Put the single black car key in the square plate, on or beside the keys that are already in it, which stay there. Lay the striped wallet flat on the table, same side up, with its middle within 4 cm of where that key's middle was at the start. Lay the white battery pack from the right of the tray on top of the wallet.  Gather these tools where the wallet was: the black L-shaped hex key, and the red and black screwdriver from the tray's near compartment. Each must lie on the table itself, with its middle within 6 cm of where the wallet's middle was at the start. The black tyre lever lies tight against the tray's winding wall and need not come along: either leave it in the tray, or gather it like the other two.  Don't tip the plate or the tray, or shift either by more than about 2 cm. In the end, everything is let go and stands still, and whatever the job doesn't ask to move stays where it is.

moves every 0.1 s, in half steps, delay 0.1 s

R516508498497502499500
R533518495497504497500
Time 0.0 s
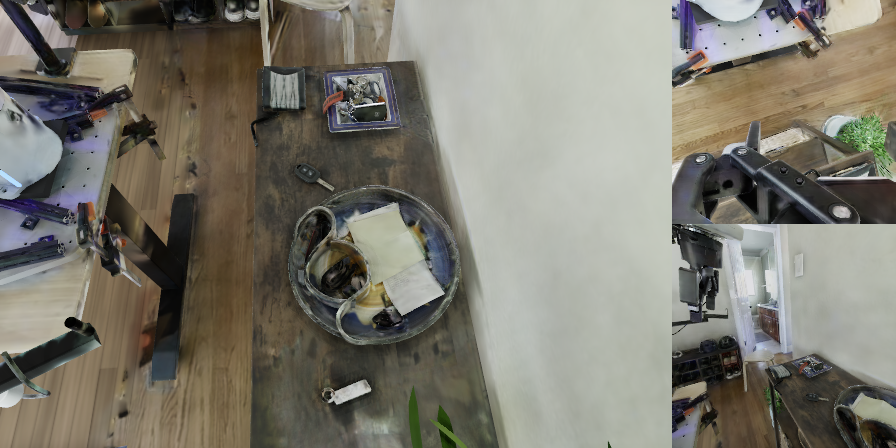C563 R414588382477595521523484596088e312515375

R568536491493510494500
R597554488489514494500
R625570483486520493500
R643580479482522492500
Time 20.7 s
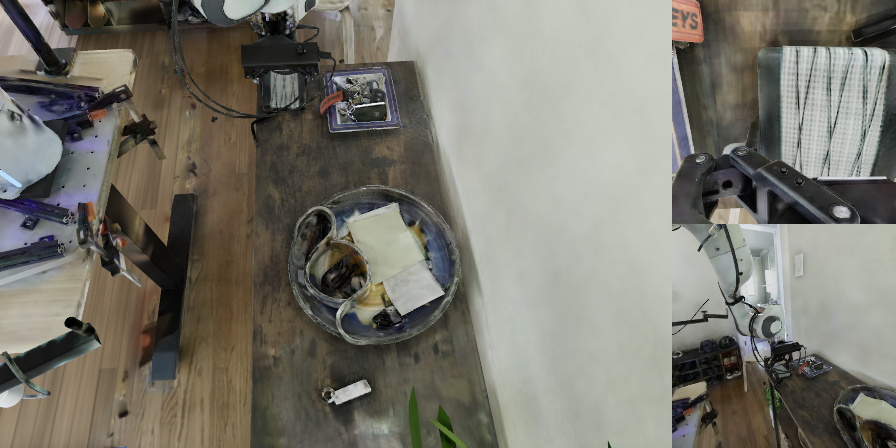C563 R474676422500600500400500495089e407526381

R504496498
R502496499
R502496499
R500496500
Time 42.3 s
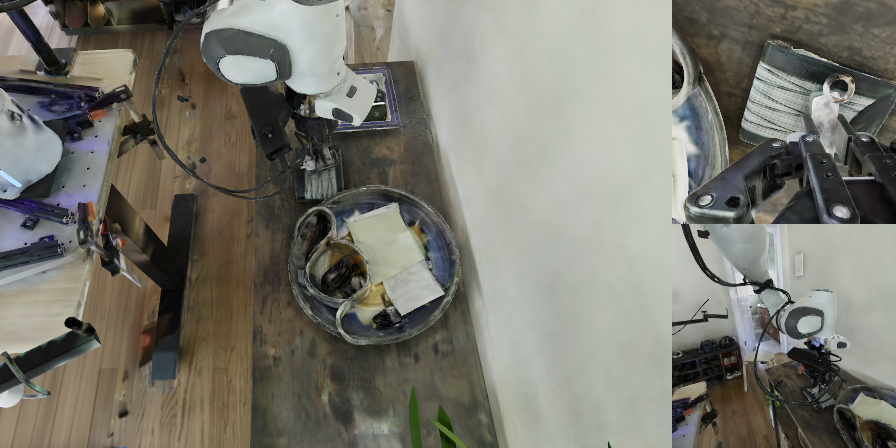C563 R493665367500600500466500594018e404524369

R496496500501500502512
R496484500501500502512
R496470500500500500505
R494442502
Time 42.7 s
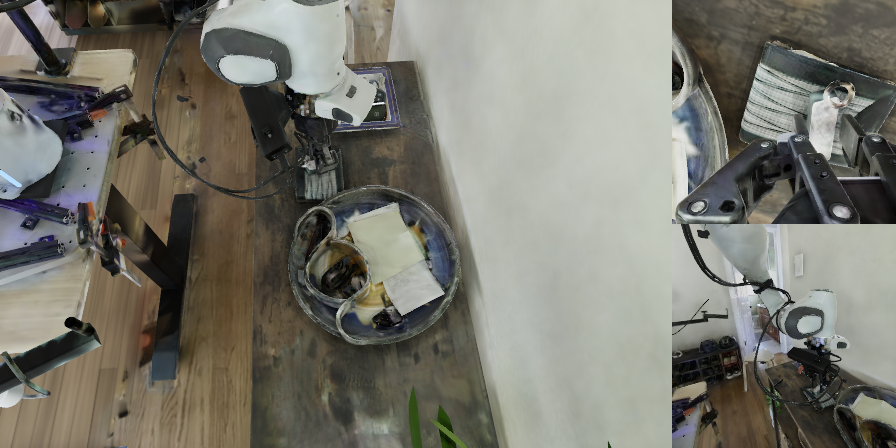C563 R493664367500600500466500594030e402522369

R492420506
R459420543501496502500
R428428582501494502500
R394452620503492501500
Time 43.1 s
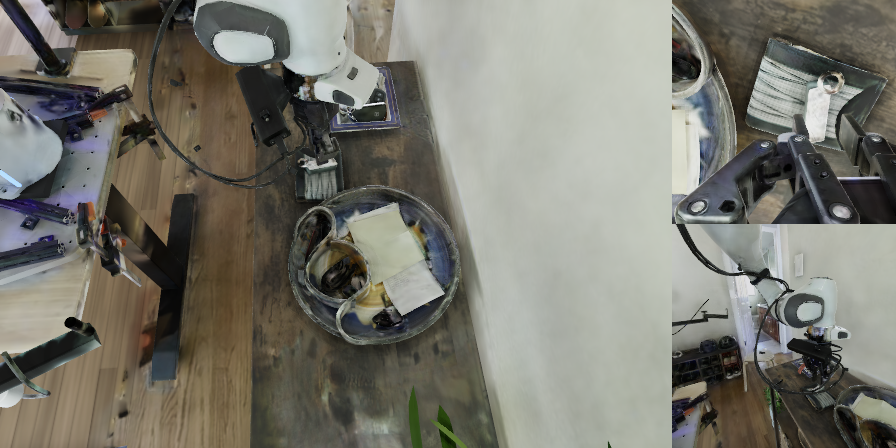C563 R492655370500600499464501593030e397519371

R373472637503494501500
R367488633502496499500
R371496623503496497500
R393508601504496494500
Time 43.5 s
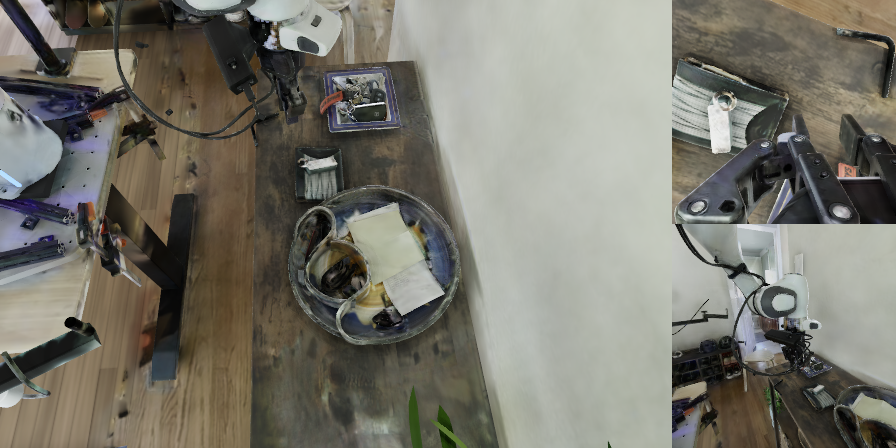C563 R475652391497600498460501592030e387513377

R411516583504496494500
R440524553504500494500
R462528533505502496500
R480520515505502496500
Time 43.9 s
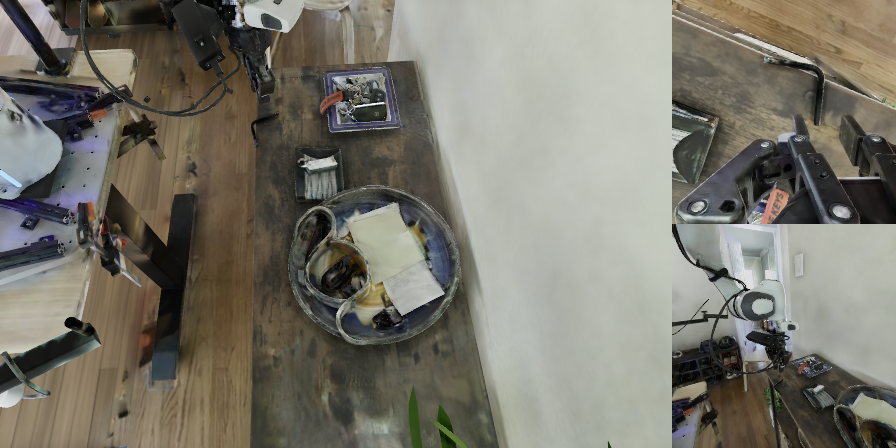C563 R464656401498600498458501591030e382511380

R492512508505502496500
R499506507505502496500
R501504508505502496500
R501504508505502496500
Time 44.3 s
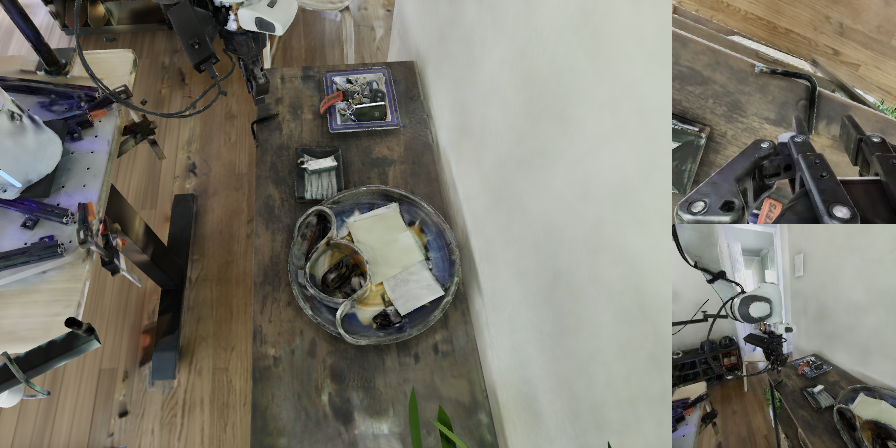C563 R463657401498600498458501591030e382511380

R501504508505502496500
R500504506
R500502504
hold
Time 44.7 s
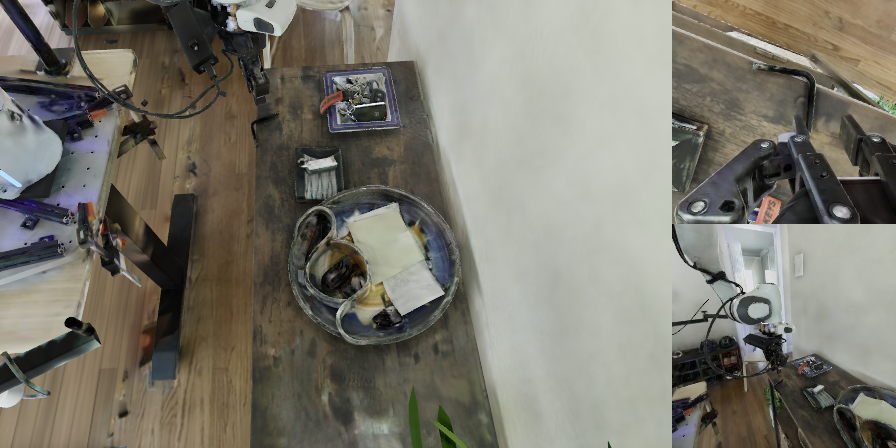C563 R463657402499600500459500591030e382511380

hold
hold
hold
hold
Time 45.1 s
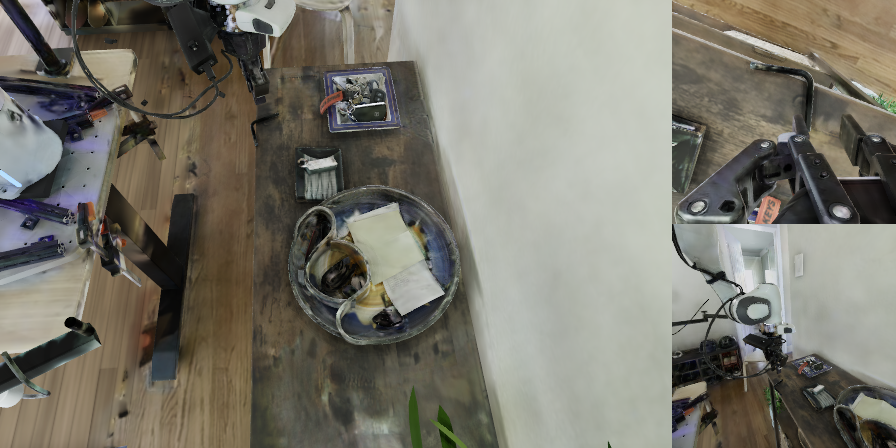C563 R463657402500600500459500591030e382511380

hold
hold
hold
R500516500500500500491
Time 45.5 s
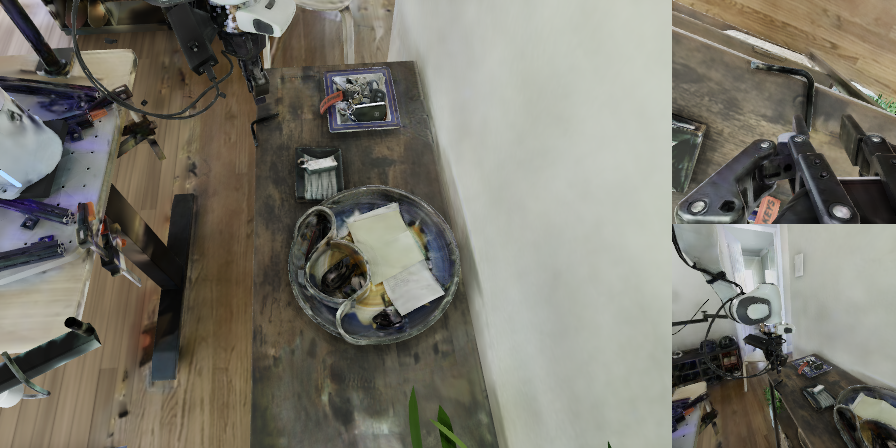C563 R463657402500600500458499591030e383511380

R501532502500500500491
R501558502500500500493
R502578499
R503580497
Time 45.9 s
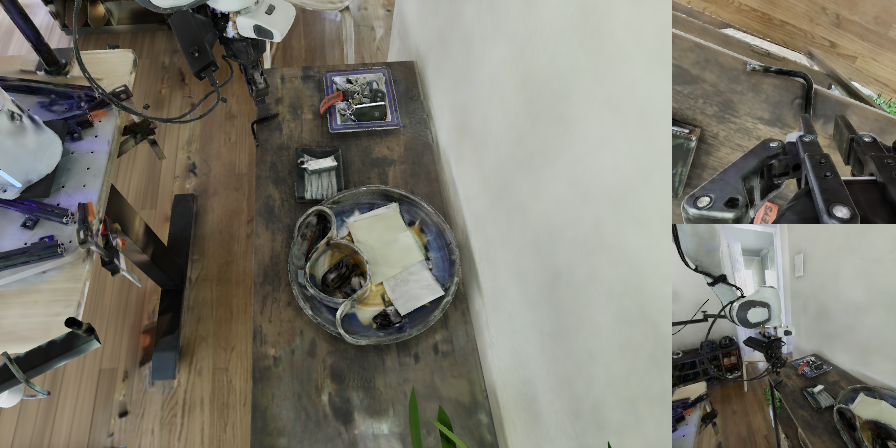C563 R463662403500600502458498591021e386513380

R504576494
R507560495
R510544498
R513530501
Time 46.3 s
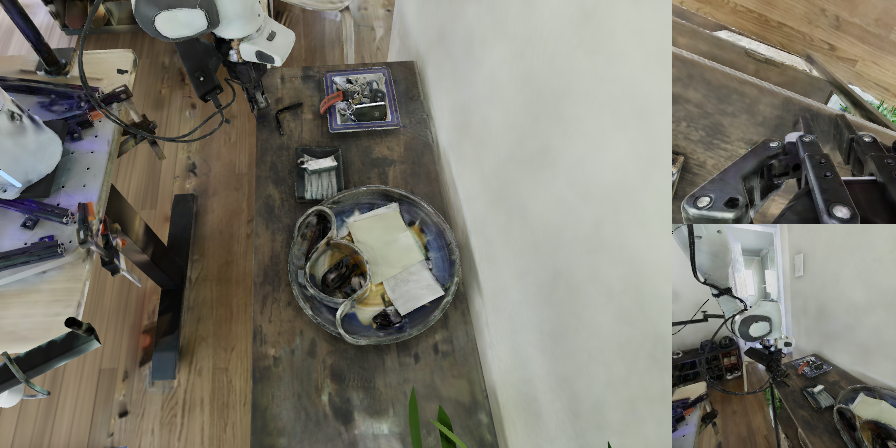C563 R461672402499600503458497591021e394517379

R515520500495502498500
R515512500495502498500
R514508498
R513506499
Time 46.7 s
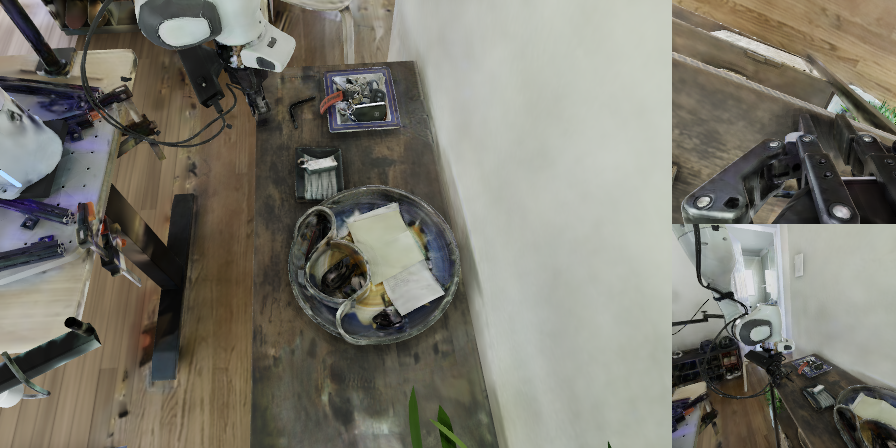C563 R462674402500600502458498591021e396518380

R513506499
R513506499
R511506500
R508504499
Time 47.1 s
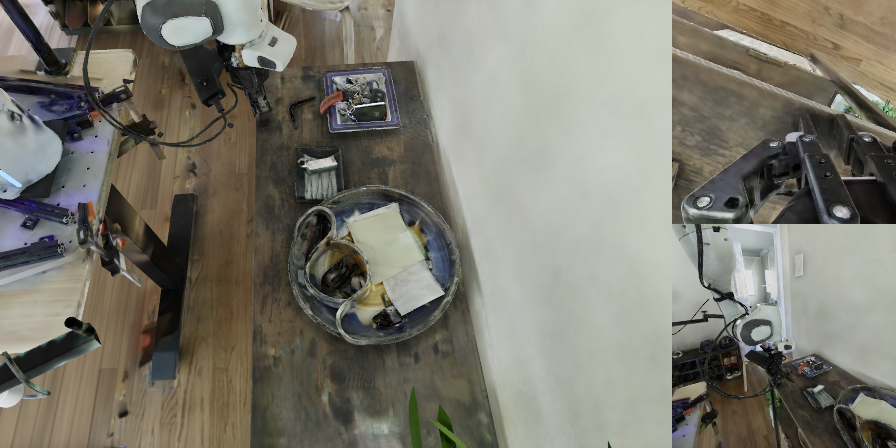C563 R463674402500600501458499591021e396518380

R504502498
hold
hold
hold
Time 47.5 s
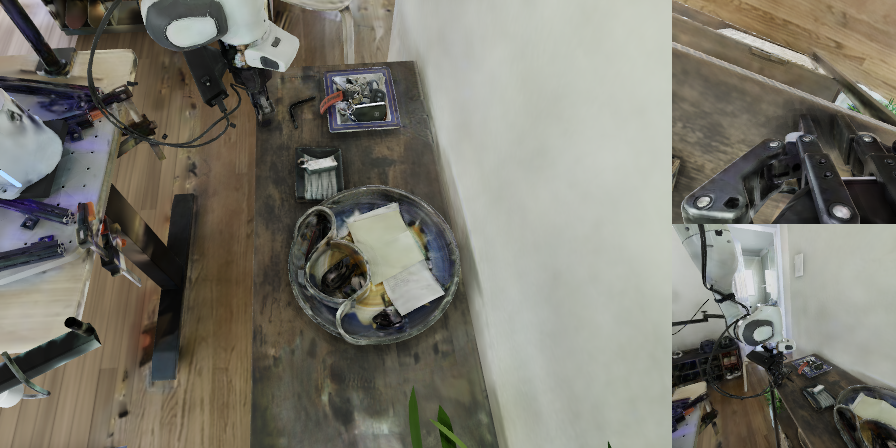C563 R464674402501600500459500591021e397518380

hold
R497480499
R498460501
R530444520
R562430539
R588446556
R600468569
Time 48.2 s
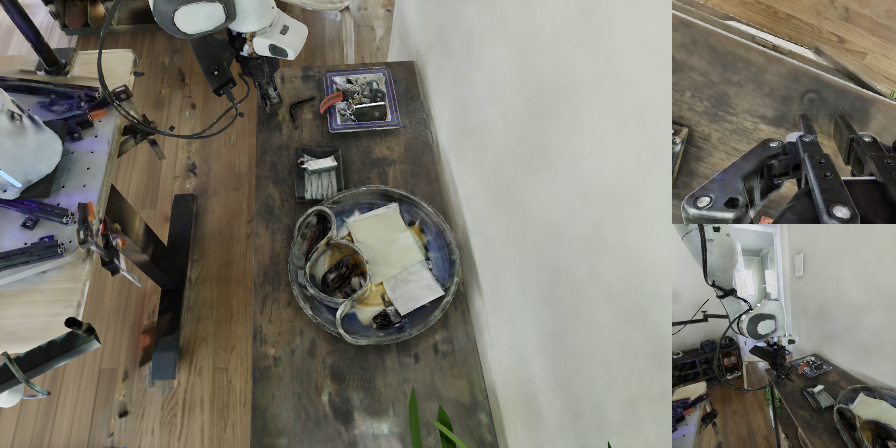C563 R474666406502600499458502591021e397519381

R575508555
R548544543503502507500
R523562523501500508500
R508560510500500506500
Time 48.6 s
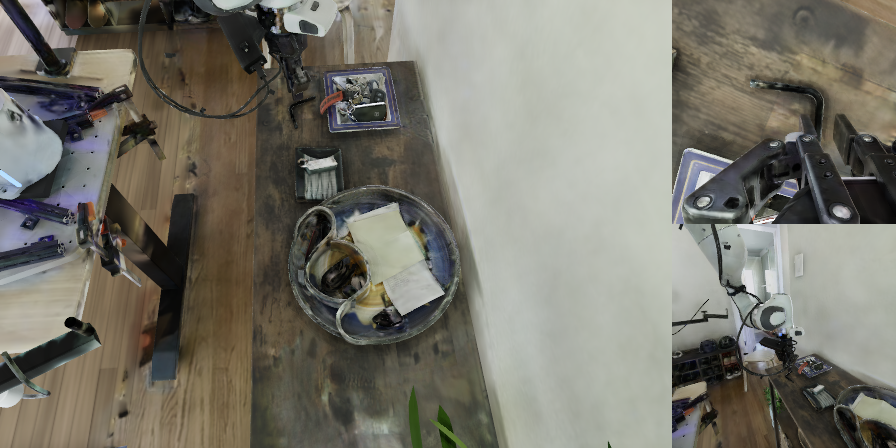C563 R481669412501600500458501591021e401522383

R506542504
R508524503
R509510505
R509502505
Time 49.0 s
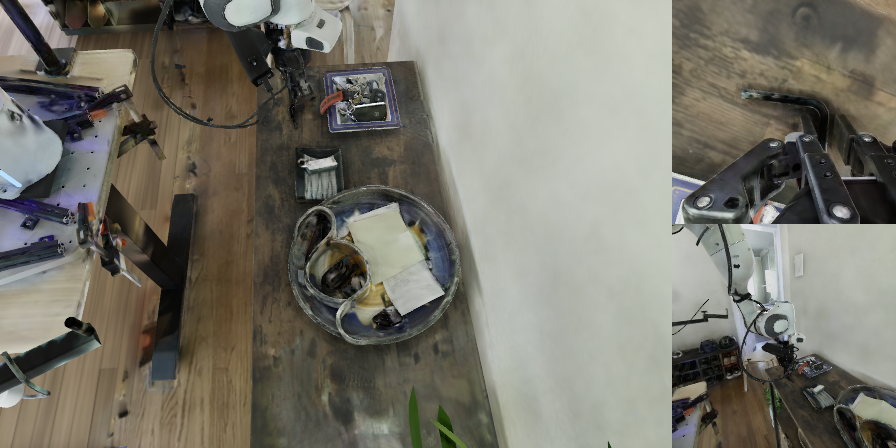C563 R481674412499600499458500591021e406526384

R507500506
R506500504
R504500505
R503500503
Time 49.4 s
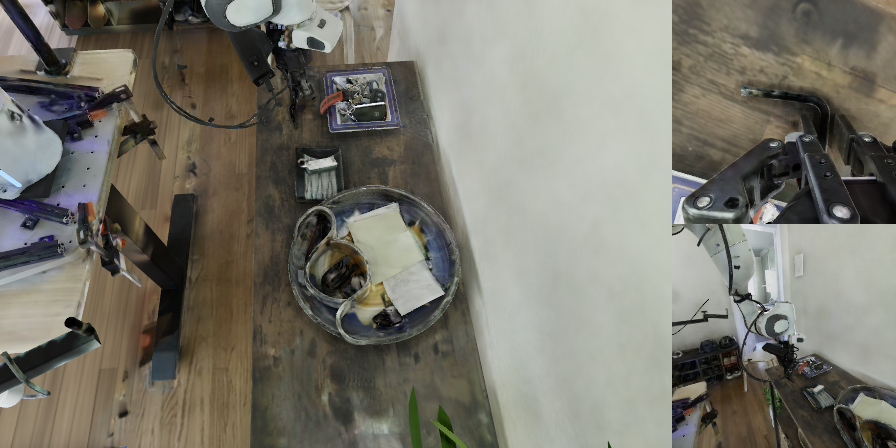C563 R481674412499600499458500591021e406526384

hold
hold
hold
hold
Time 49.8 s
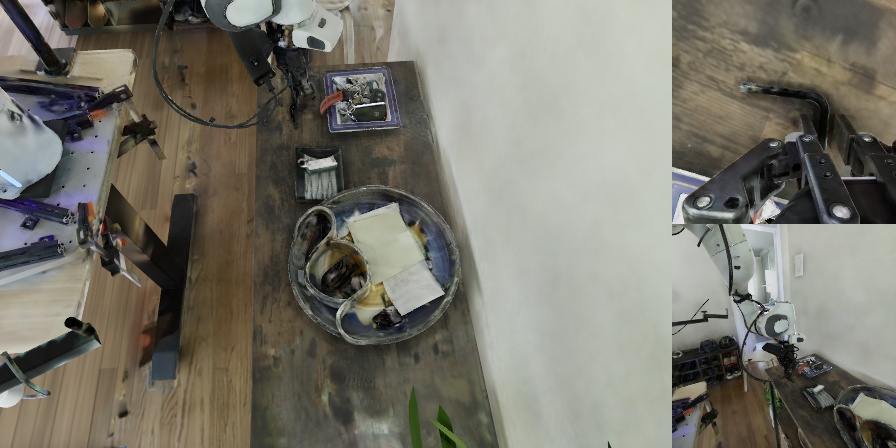C563 R482674413500600500458500591021e406526384

R500500500500500500479
R500500500500500500479
R500500500500500500482
R500500500500500500491
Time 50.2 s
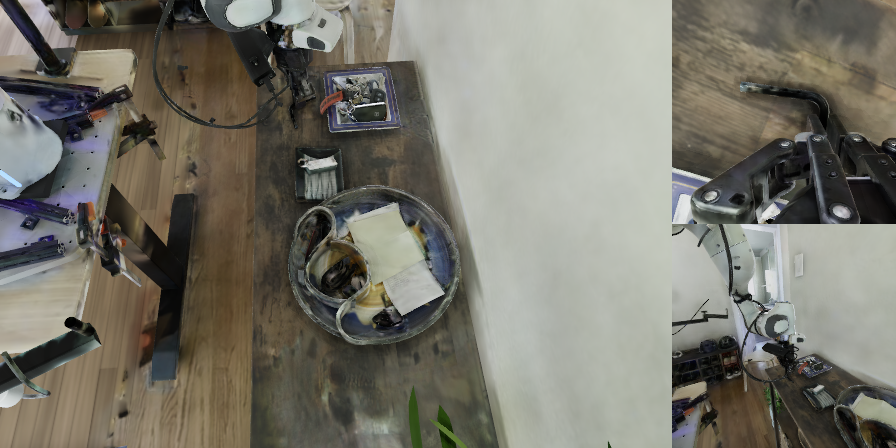C563 R482674413500600500458500591007e406526384

R500486500500500500494
R500472500500500500494
R496448506500500500494
R490426513
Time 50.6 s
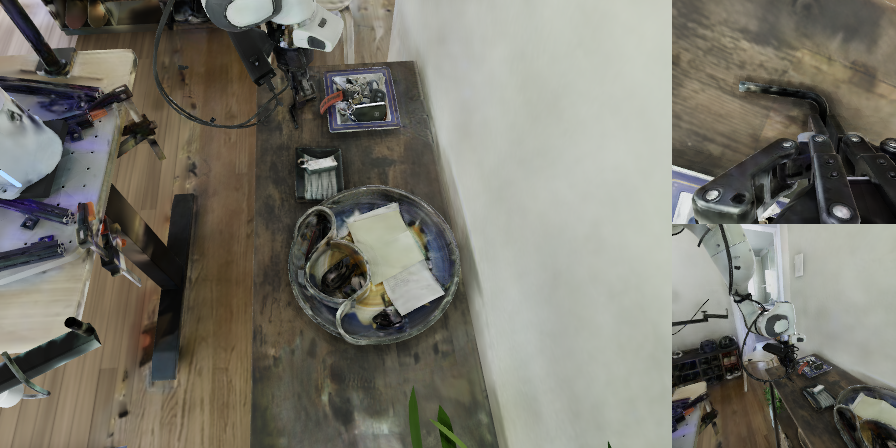C563 R483673413501600500458501591007e405525384

R467426546
R441436577
R427456589500502506494
R420472588500502506494
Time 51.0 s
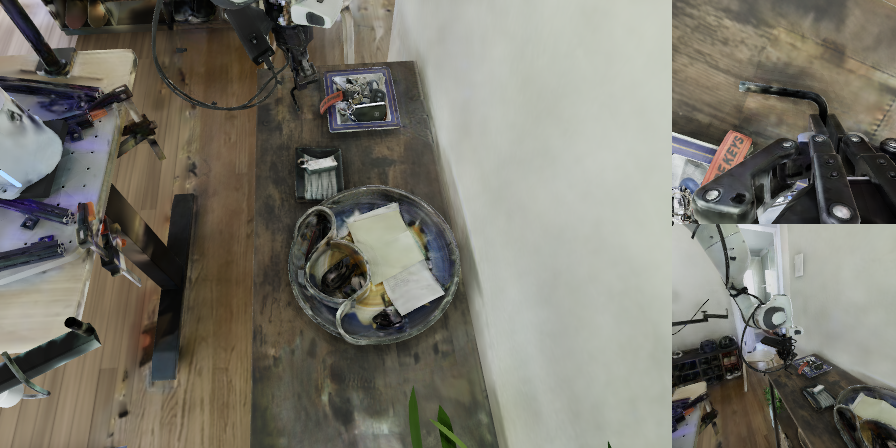C563 R481666422503600500457501590007e401522386

R432480561500502506494
R444484538500502506494
R460484512500504504494
R470482500500504504494
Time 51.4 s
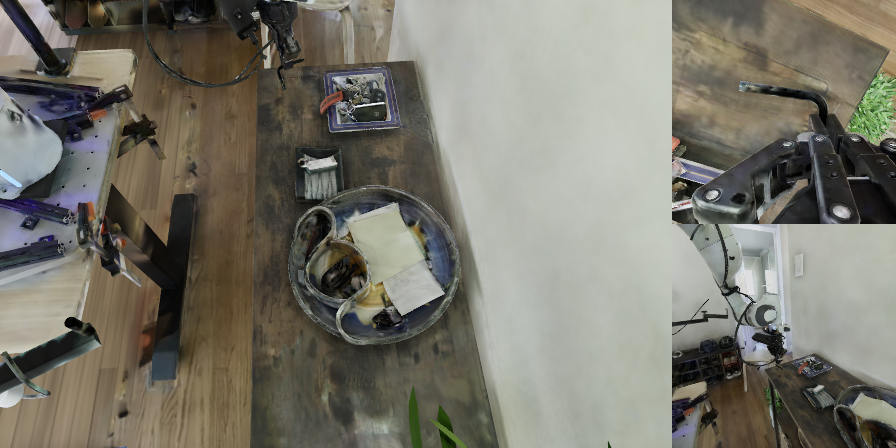C563 R475666432502600500457500590007e399521389

R475482493
R477482492
R477482492
R477482492
R478484494
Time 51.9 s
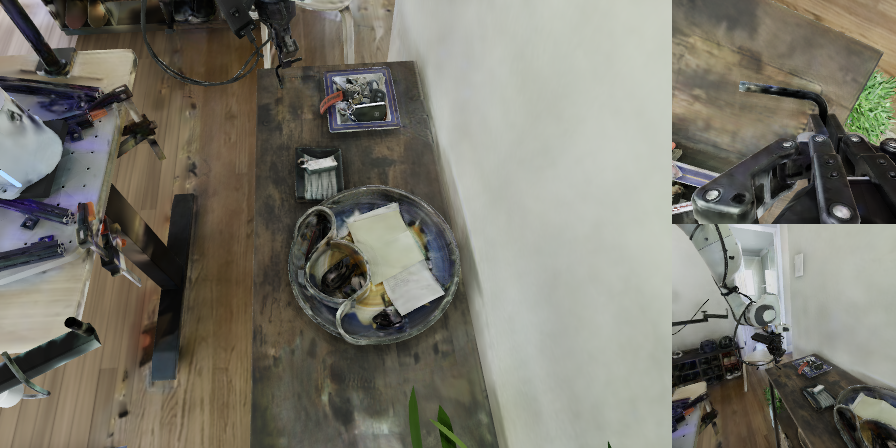C563 R473665431501600500458500591007e398520389

R482486494
R488492498
R495498498
hold
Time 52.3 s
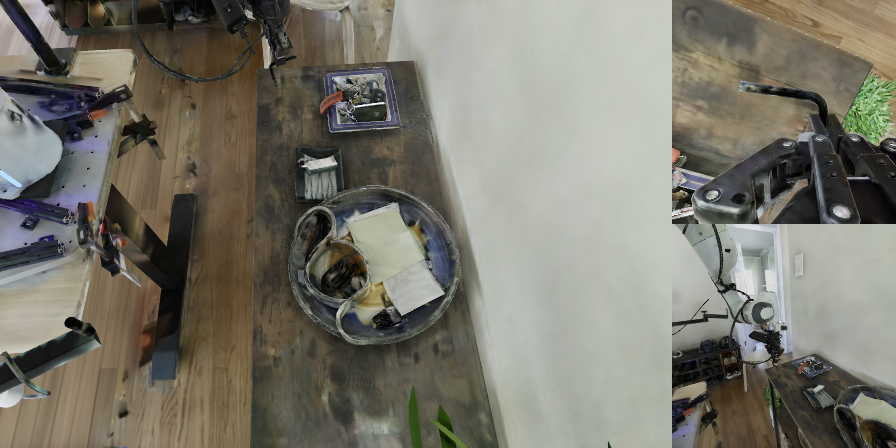C563 R471663431500600500459500591007e396519389

R504504498
R504504500
R505504502
R503504503
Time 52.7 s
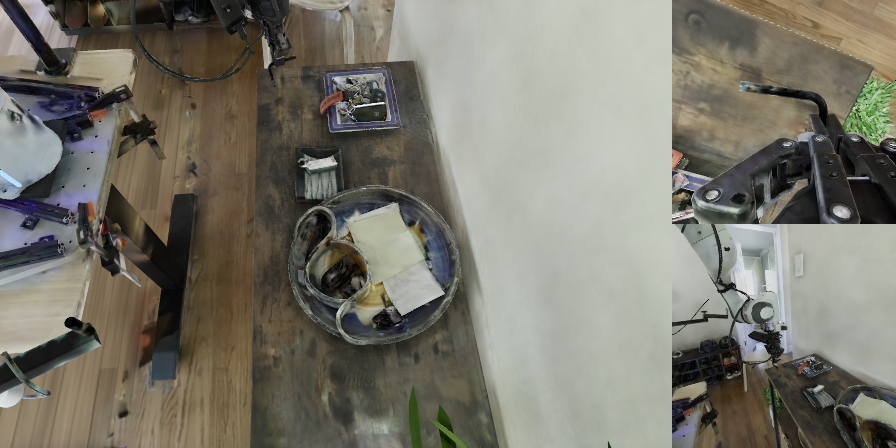C563 R471663431500600500459500591007e396519389

R504504505
R503504503
R503504503
R503504503
R503524503
R503542503
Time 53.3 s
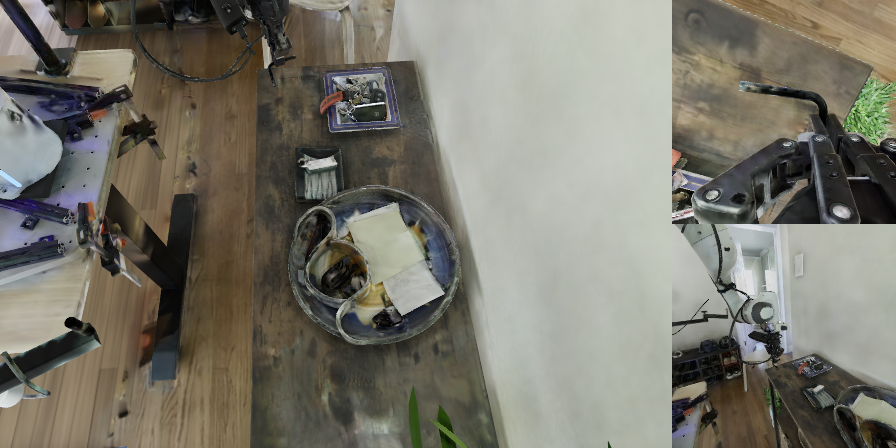C563 R471664431499600500459500591007e397520389

R506554504
R512558504
R517552504
R520542502
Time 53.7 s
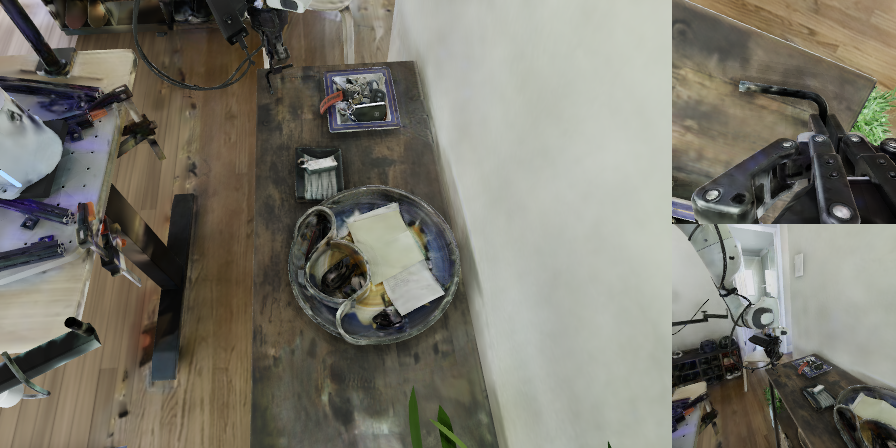C563 R469671431497600501459498591007e400522389

R520528502498498494494
R520516502497498493494
R520508502497498493494
R520504500497498493494
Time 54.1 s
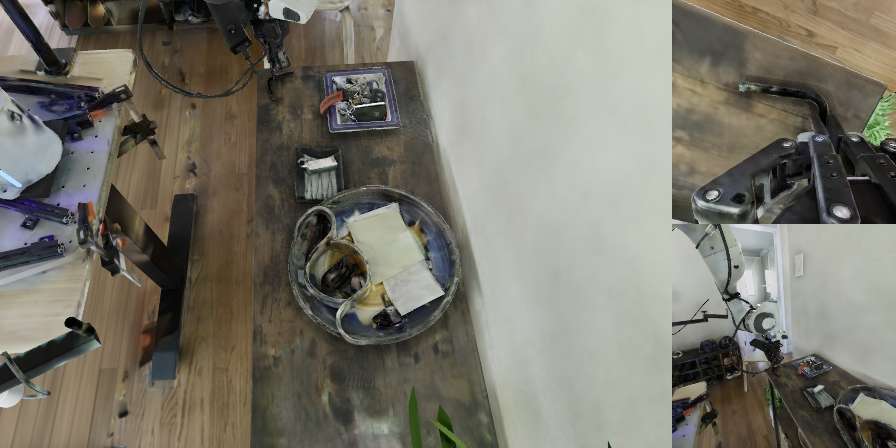C563 R469674431496600501459498591007e403524390

R520502500499498492494
R517504499497498493494
R513504501498500494494
R507504501
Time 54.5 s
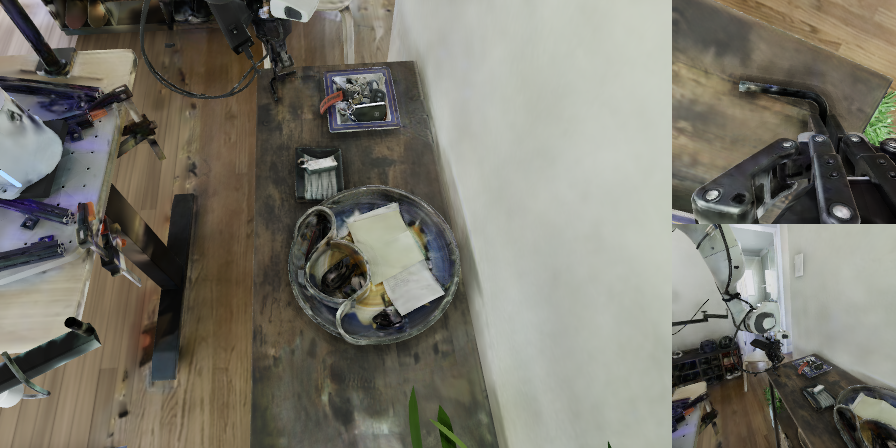C563 R471674431499600500458499591007e403524390

R505502502
hold
hold
hold
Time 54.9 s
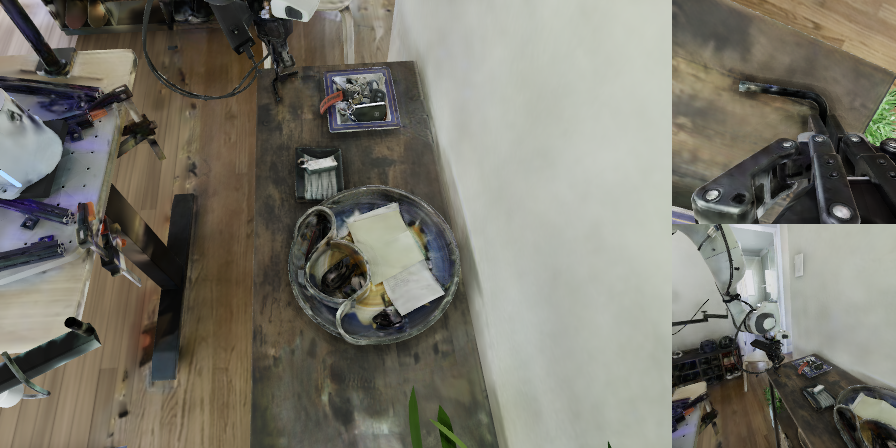C563 R472674431500600500458500591007e403525391

hold
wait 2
R498500501500500500514
R498500501500500500505
R498486501500500500505
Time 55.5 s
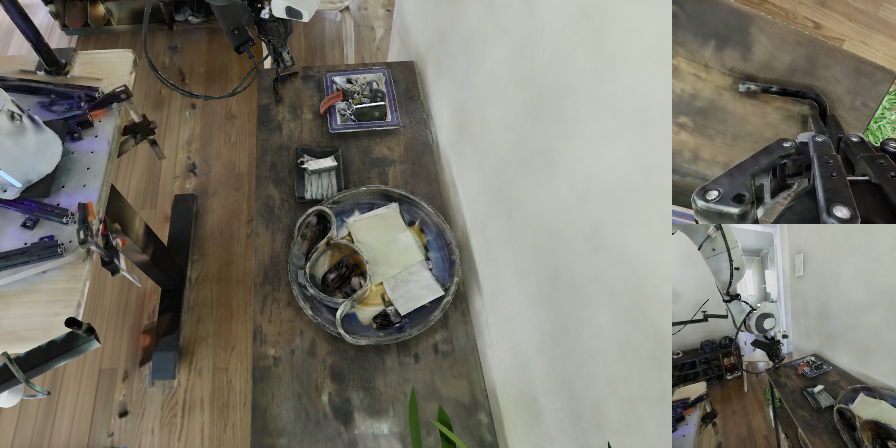C563 R472674431500600500458500591016e403525391

R498472501
R497440499
R495410498
R493388477499516503500
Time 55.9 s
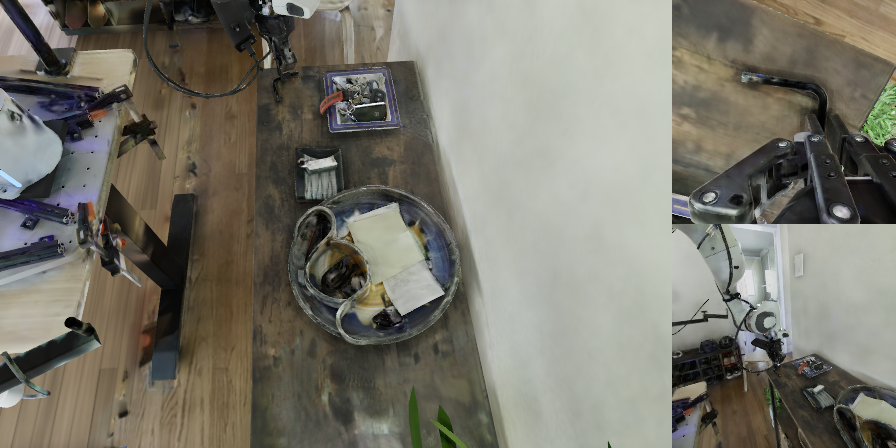C563 R474668431502600500459501591012e399522390

R489376459500530506500
R490396424501556508500
R489420396502576510500
R491450363502588510500
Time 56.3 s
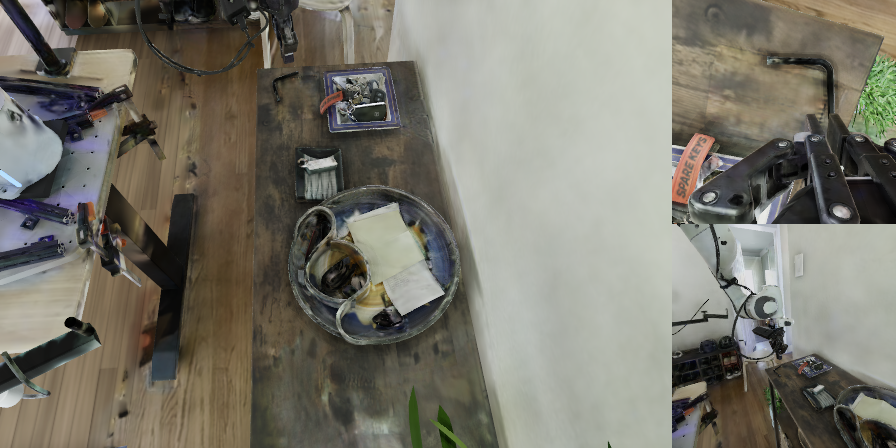C563 R478655424501600500480501598012e393517386

R492470341502592510500
R493484338504594509500
R494488344504594509500
R494490355504596509500
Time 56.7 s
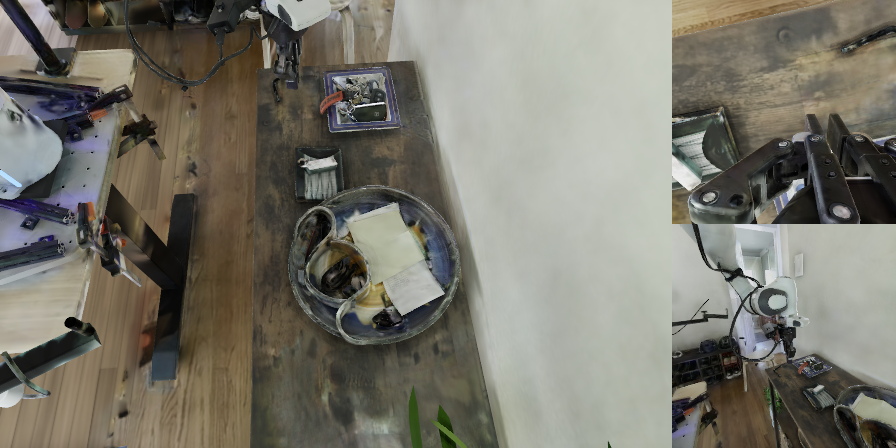C563 R482652398500600499528501596012e390515381

R493490364506598510500
R497490369506598510500
R503488371506598510500
R511490370508598508500
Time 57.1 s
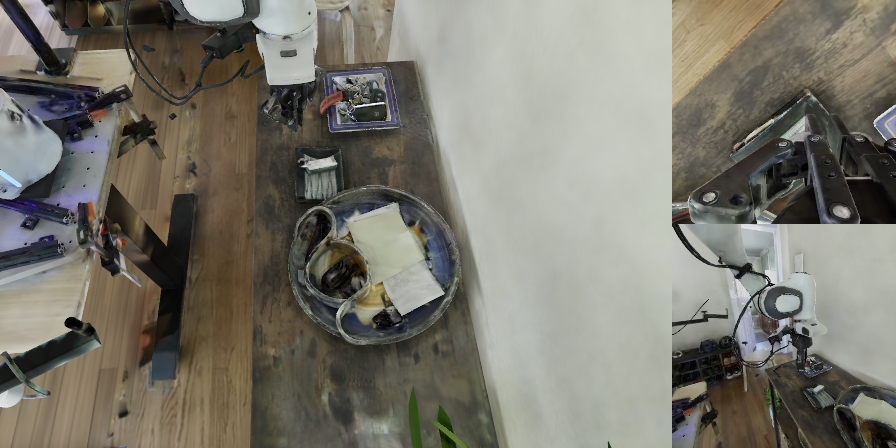C563 R483652374498600500571501570012e391515376

R515494370508596508500
R520502362508592510500
R525508353508588510500
R527516363508588510500
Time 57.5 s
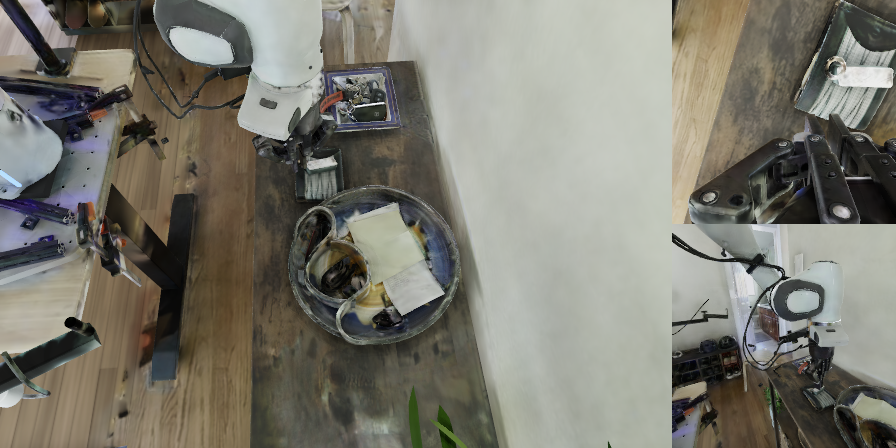C563 R487650347498600502597501524012e394517371

R527522378508588508500
R522526417509580507500
R519528451509570507500
R513528479509550507500
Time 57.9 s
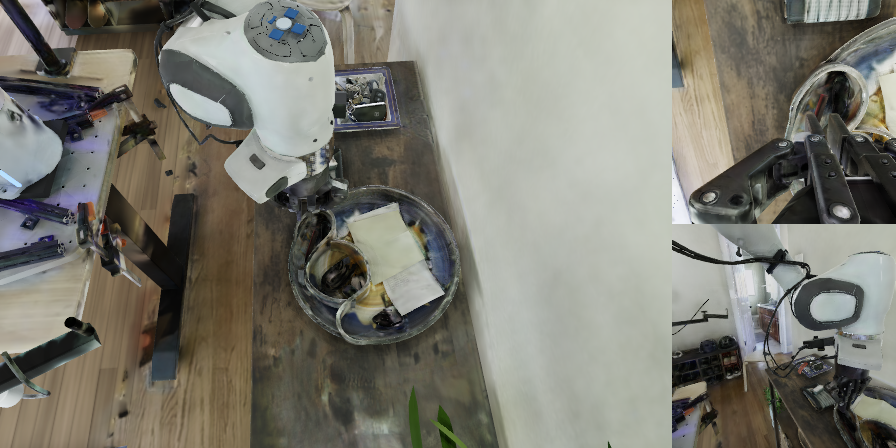C563 R489653331498600503599502484012e399521367

R509528496509534505500
R505520507510518504500
R502512510510510504500
R500504511510506502500
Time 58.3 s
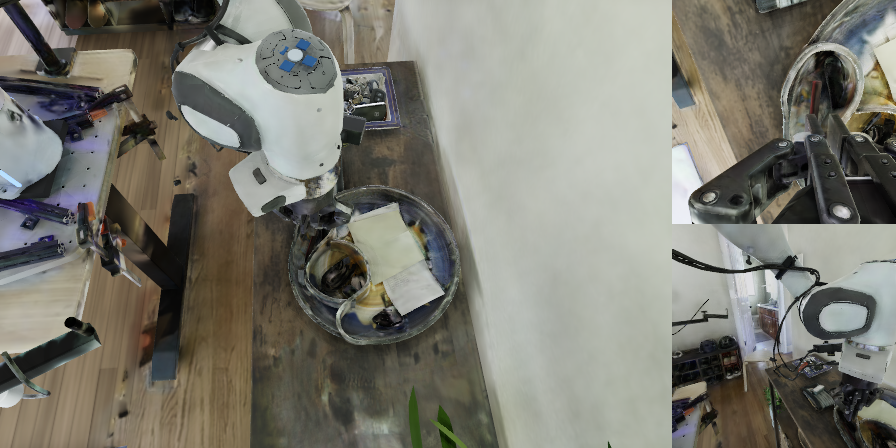C563 R491656330498600503597503475012e402523367

R498500512510504502500
R498500512510504502500
R496500512510504502500
R497500508507502501500
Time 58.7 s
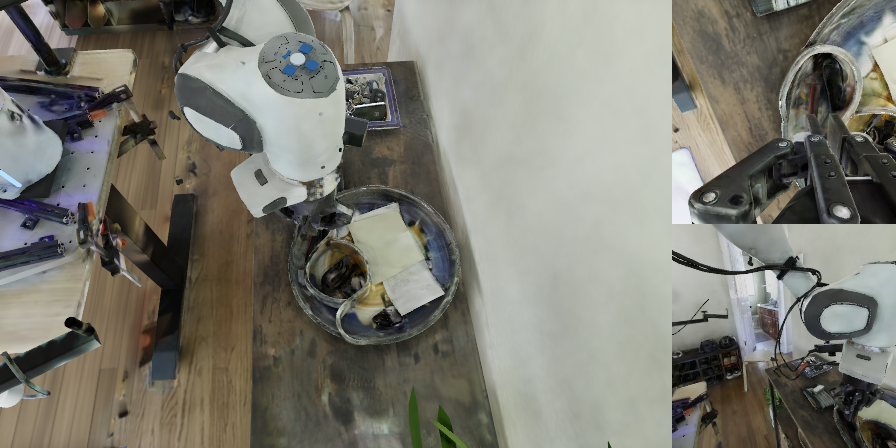C563 R491656330497600505596504473012e403523366

R498502505
R499502503
hold
hold
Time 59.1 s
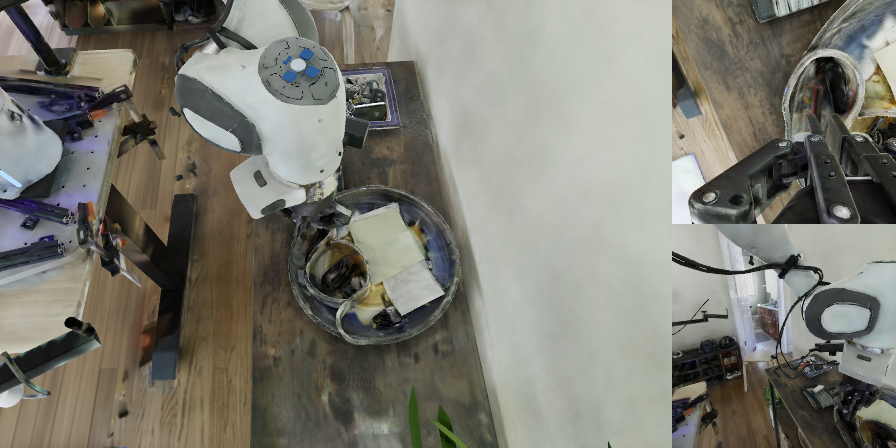C563 R490656331497600507596505473012e403523366

hold
hold
hold
hold
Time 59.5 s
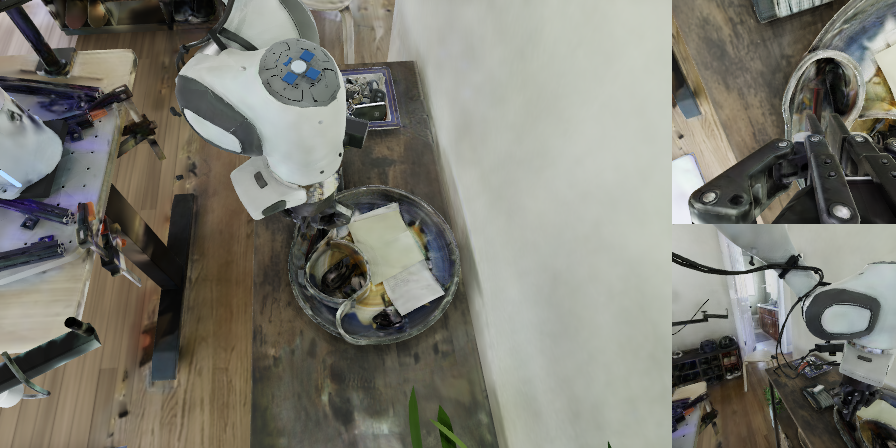C563 R490656331497600507596505473012e403524366

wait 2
R502508504500502500500
R504516509500504500500
R503530507
R503540503
R506546498
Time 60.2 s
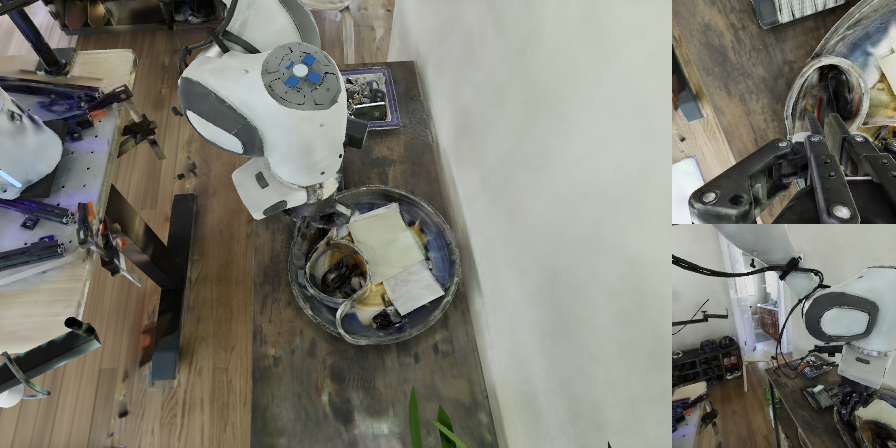C563 R490660333495600509596507473012e404525366

R508548492
R510542492
R510536492
R510526492
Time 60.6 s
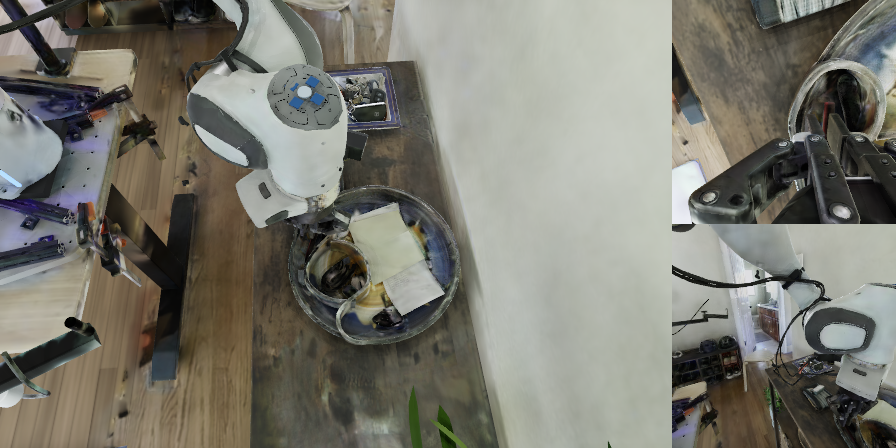C563 R489665332495599509596507472012e407527366

R510520492
R507518495
R505518496
R503518497
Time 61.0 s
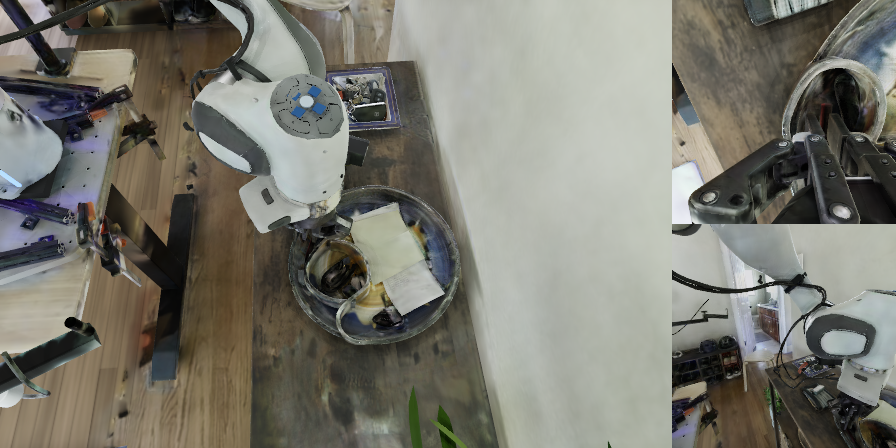C563 R490667332496600509596507472012e408528365

R501518497
R501518497
R499518498
R499518498
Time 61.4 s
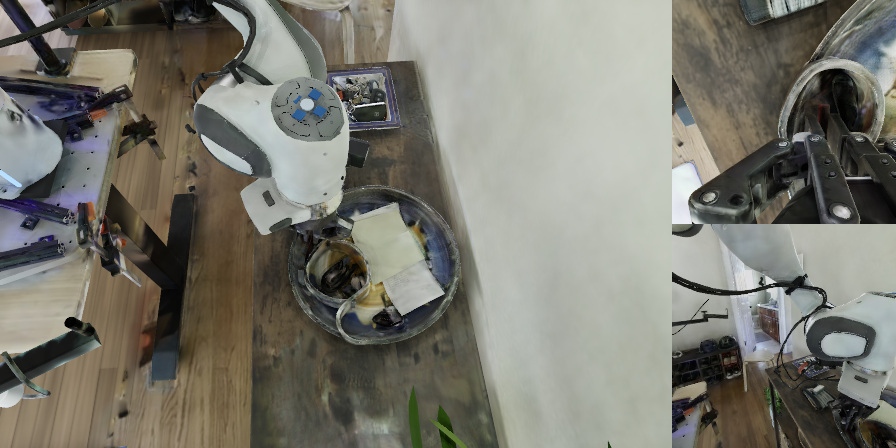C563 R491668332496600508596506472012e409529365

R497518499
R497518497
R497516497
R496516500
